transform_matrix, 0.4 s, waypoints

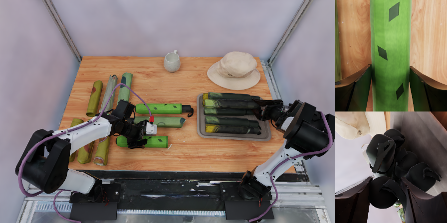R 388 -421 63, 86 28 -43, -45 3 -89, 41. L 217 114 44, -2 -65 -76, -100 4 0, 53. Camera -110 -2 859, 51 1 -86, -1 -100 -2
right matrix: 0.236 -0.453 0.860 0.388 -0.959 0.035 0.282 -0.421 -0.158 -0.891 -0.426 0.063; gripper: 0.041
left matrix: -0.031 -0.999 -0.022 0.217 -0.762 0.038 -0.646 0.114 0.647 -0.004 -0.763 0.044; gripper: 0.053

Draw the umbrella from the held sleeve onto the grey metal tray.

right matrix: 0.235 -0.474 0.849 0.370 -0.957 0.037 0.286 -0.418 -0.167 -0.880 -0.445 0.065; gripper: 0.056
left matrix: 0.009 -0.998 -0.056 0.207 -0.781 0.028 -0.624 0.121 0.624 0.050 -0.780 0.055; gripper: 0.068
